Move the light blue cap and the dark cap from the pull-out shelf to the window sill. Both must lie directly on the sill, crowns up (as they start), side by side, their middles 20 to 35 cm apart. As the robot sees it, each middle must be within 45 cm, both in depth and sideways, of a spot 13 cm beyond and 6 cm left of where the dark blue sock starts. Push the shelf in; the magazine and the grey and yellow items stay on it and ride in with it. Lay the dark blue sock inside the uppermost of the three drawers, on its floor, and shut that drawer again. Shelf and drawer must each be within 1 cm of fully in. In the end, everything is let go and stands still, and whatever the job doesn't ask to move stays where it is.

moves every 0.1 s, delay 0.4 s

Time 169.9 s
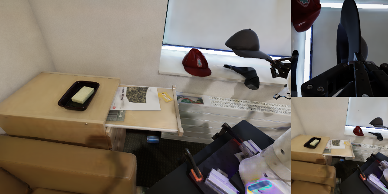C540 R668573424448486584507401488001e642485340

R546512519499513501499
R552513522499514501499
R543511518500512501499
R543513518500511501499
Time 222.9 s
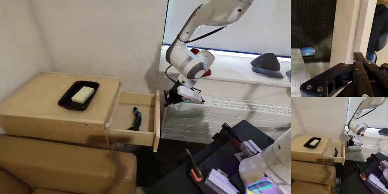C540 R538642396455589494411455495002e580483354

R491537505500490512500
R490536507500491511500
R487534508500491512500
R482522508501493510500
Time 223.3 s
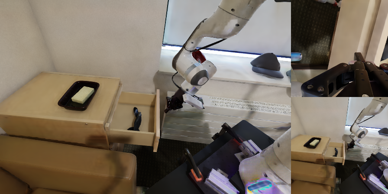C540 R538653394445583487418444486000e586493361

R479513508501495508500
R477504508502497505500
R474497507502498504500
R469494506502498503500
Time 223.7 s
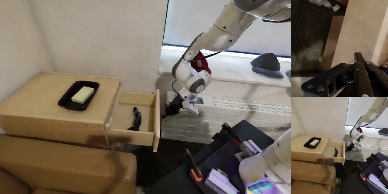C540 R536665394440577480425437481000e588506367

R465494506502498503500
R453494506501499503500
R443494507
R448494507
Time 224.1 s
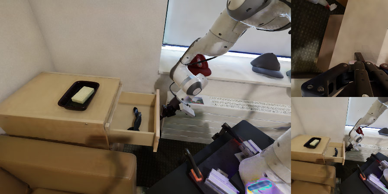C540 R532668395438576479427435479000e587512368

R444494507
R443495507
R443495507
R440495508
